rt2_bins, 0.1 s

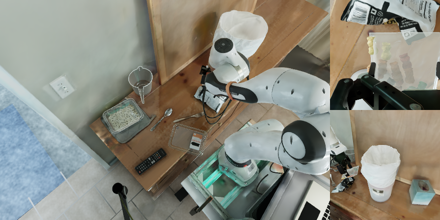R 356 -162 146, 12 -23 -97, 82 57 -3, 87. Camera 9 447 1073, 36 -28 -89, -64 -76 -2

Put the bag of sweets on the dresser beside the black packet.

0 126 122 127 129 127 122 1
